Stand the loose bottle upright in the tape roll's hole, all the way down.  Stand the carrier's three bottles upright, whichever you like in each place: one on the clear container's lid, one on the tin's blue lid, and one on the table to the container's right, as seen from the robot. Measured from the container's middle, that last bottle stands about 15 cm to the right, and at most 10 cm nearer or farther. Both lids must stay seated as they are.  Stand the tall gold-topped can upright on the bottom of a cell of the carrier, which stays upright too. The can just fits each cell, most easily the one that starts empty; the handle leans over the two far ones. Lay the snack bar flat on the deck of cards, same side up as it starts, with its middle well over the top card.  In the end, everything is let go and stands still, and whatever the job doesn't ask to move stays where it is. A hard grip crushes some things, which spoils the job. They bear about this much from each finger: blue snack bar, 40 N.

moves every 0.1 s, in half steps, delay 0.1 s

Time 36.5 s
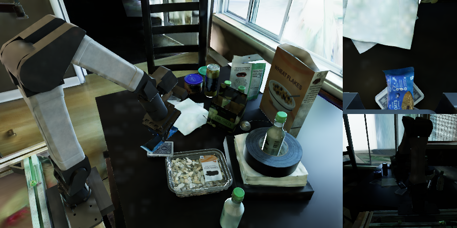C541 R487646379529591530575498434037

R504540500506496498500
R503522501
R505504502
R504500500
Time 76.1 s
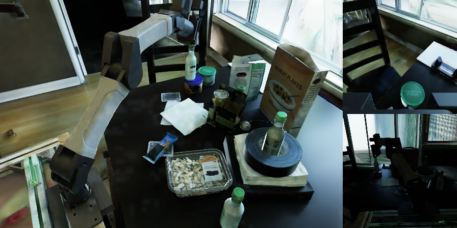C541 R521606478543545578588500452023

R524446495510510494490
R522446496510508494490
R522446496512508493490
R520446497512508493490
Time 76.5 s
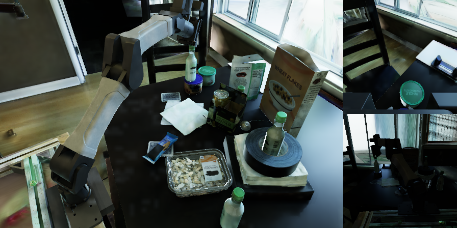C541 R522606477544546578587500451023

R518448497510506494490
R516448498510506494490
R513460499510504494490
R508488499507502495490
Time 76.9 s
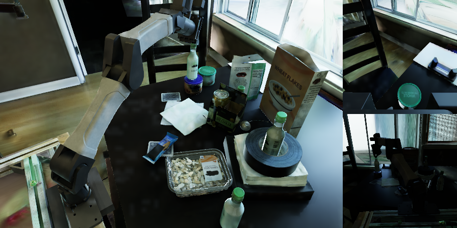C541 R524603477546543577586499449023

R500512500
R496508500
R494496500507498497490
R494506500
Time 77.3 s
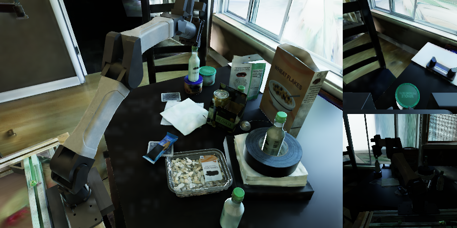C541 R525606477548542577585499448023

R494506502
R494506502
R493506498
R493506498
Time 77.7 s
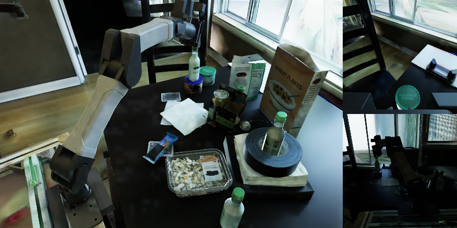C541 R525606477548540578585500448023

R493506498
R492506497
R492506497
R492506497
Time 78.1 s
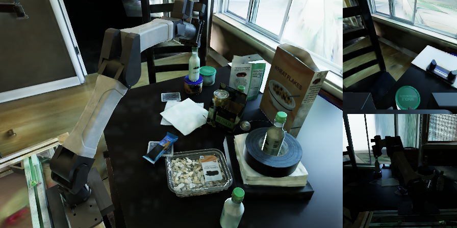C541 R525606477548539578585500448023

R495506498
R495506498
R495506498
R497506497
R497506497
R495504498
R495504498
R497504497
R497504497
R497504497
R497504497
R497504497
R497504499
R497504499
R497504499
R497504499
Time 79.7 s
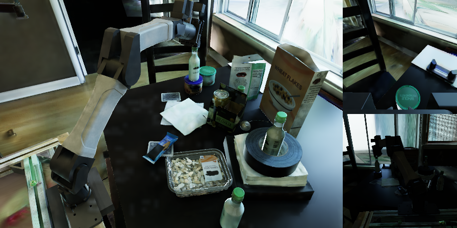C541 R525606477548539578585500448023

R497504499
R497504499498500501525
R499504498498500501525
R500504500498500501524
R503498503500500500505
R505490507
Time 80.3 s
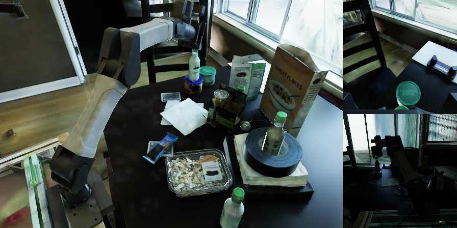C541 R524608476547543577586500448046

R508486510507500495500
R506490510507500495500
R497472493505500496500
R486454473505500496500
R476434449505500496500
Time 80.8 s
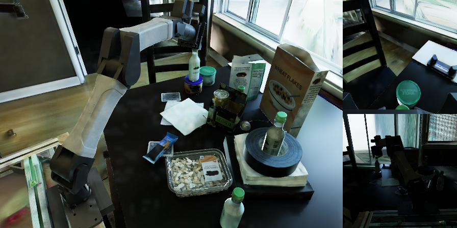C541 R523608475547544577586500448046

R473410435509500495500
R489404433512502491500
R508418431512504491500
R537458413509508495500
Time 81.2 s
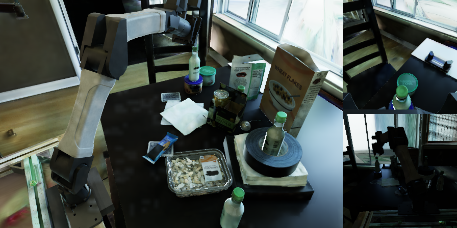C541 R518598465546544577586500448046

R558498394501508497500
R576522368497510499500
R584524356496510500500
R584514350499510498500
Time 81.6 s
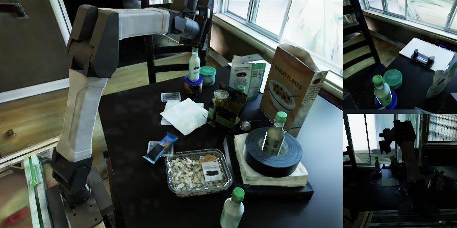C541 R527597446551545573582501443046

R581500353502506495500
R573494361502504493500
R569496368502502493500
R555504397500500494500
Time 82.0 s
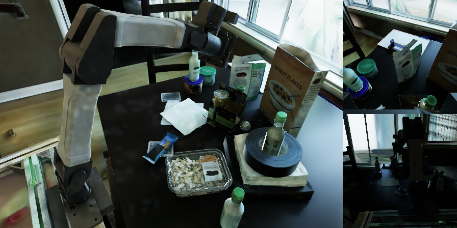C541 R542599420556547568576502435046

R543514421499500496500
R532526462
R526536490499494496500
R525550516499492498500
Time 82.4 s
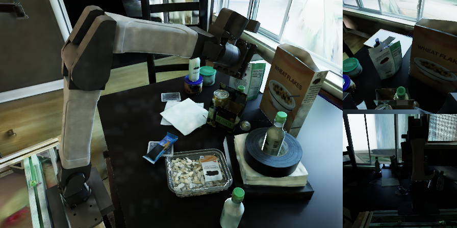C541 R551599406559547566574501432046

R532564528499494498500
R528564528
R522546517
R516520513
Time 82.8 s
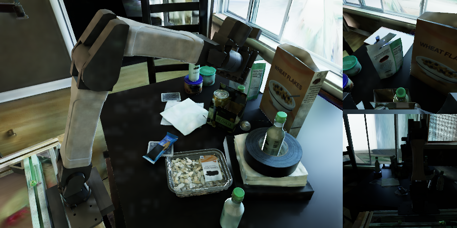C541 R553605408557548567575502434046

R515506511502498493500
R513506512502498493500
R512508510
R510510509
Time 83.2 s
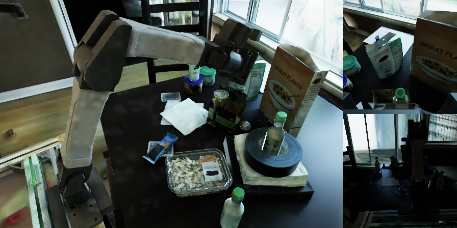C541 R554605408558547567575501434046

R507514506
R502512506
R499508503
hold
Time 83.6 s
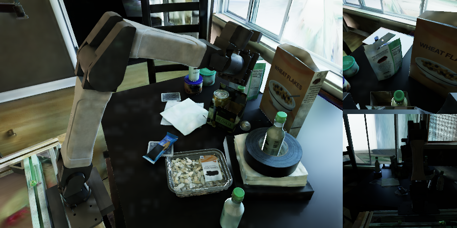C541 R555607409558546567576500435046

R499496503
hold
hold
hold
hold
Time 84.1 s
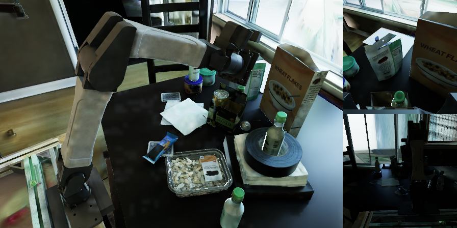C541 R555607410558546567576500435046

hold
R509510514
R522520528
R534534545
R539548551
R533554541498502505500
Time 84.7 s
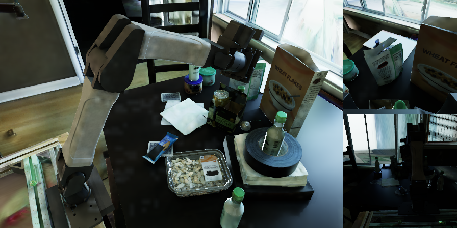C541 R559608415557544569577500436046

R528552528498504505500
R516548509497506503500
R513544499499508503500
R509544496499508503500
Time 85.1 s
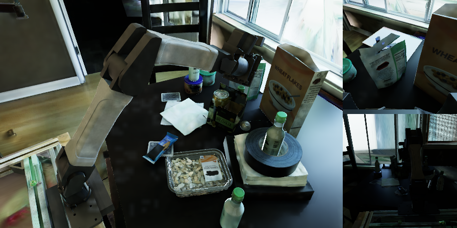C541 R563616421555546570578500438046

R507548495499508503500
R502550493497508503500
R498548490498508505500
R496544489496506506500
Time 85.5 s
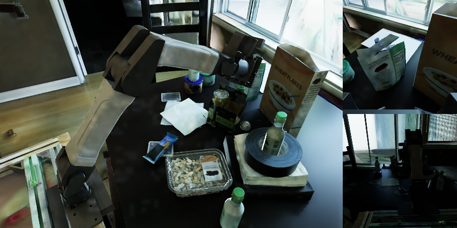C541 R564617422556543570578499438046

R496540489497506508500
R495540487497506508500
R495540487497508508500
R495538487497506508500
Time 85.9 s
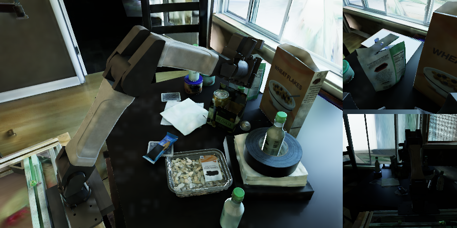C541 R564618422557543570578499437046

R496528491496506506500
R500510496
hold
R500494500
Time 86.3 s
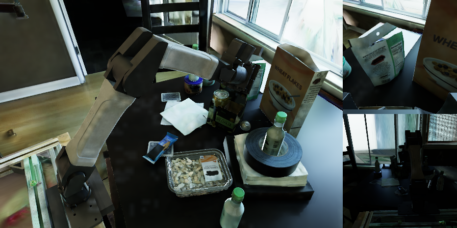C541 R563623420557546568576500435046

R498494501
R498494501
R498494501
R498494501
R498494501
R498494501
R498494501
R500496500
R500496500
R500496500
R500496500
R500496500
R500496500
R500496500
R500496500500500500460
R500496500500500500460
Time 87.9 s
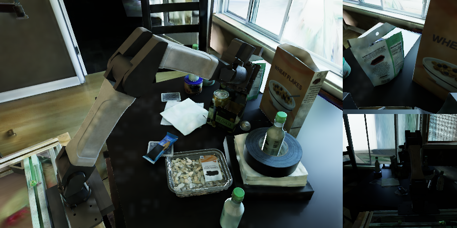C541 R563623420558547567576500435040

R500496500500500500467
R500496500500500500478
R499496498500500500478
R500496500500500500478
R503474503
R507452508
R509426512
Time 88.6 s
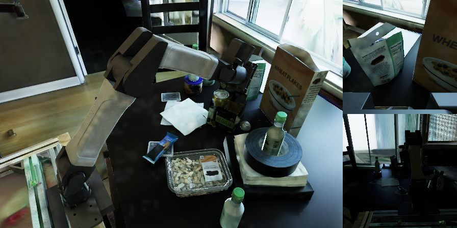C541 R563623420557547567576500435023

R512402515
R510376515506498493490
R507362512508498493490
R503350507510498492490
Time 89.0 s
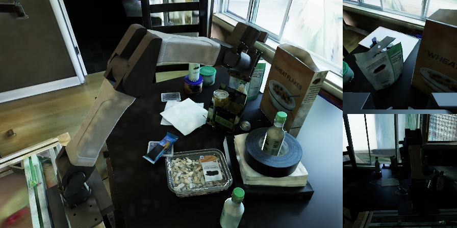C541 R564611421557548566576500435023

R502338506512500491490
R503348503512500491490
R504366500512498491490
R515414488509498495490
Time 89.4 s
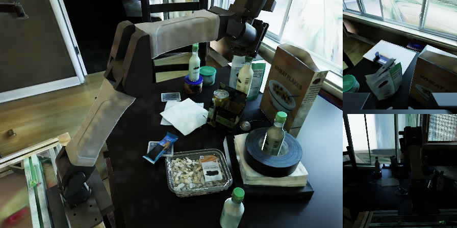C541 R565587422560542568576499435023

R522468472505498502490
R537508447503498507490
R558518418506498504490
R565504407508498499490
